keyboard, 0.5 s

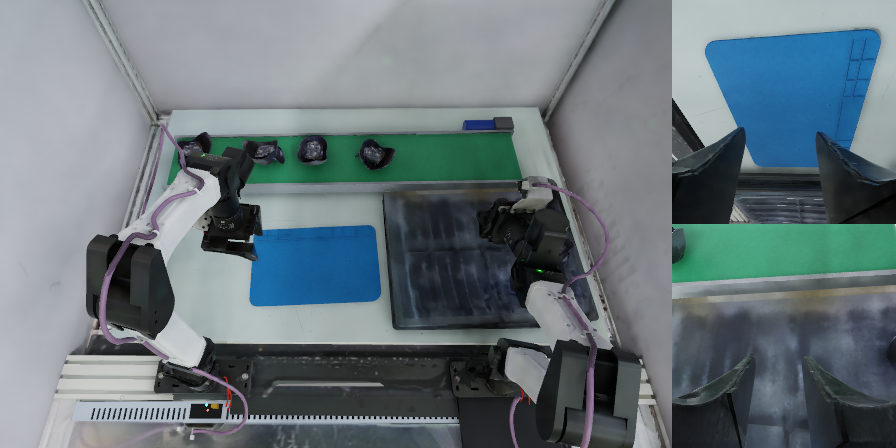R 323 818 497, -14 32 94, 98 18 8, 37. L -196 828 433, -5 100 -3, 6 4 100, 56. Camera 950, -2 86 50, 100 2 0

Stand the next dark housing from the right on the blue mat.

R> a51 f2 w34 k1 e5 j3 x1
